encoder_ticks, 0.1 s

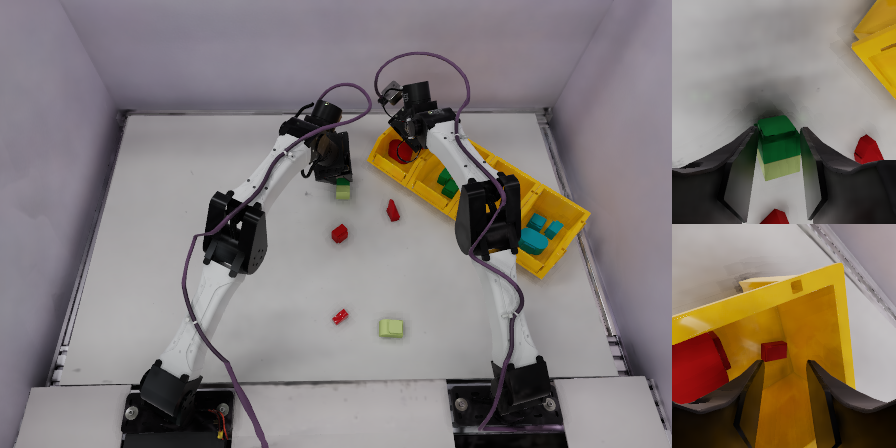R joints 13 151 136 -34 14 -34, 633 -214 55, 69 -8 -72, 46 -72 52, 33. L joints -28 156 149 -52 8 -31, 521 -10 35, 39 -34 -86, -5 -93 35, 35. Camera -149 25 952, 51 -2 -86, -2 -100 1
2200,3767,3600,1666,2204,1665,33,1730,3821,3738,1456,2135,1696,35

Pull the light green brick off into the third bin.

2222,3638,3524,1624,2206,1689,38,1729,3816,3736,1457,2133,1697,0
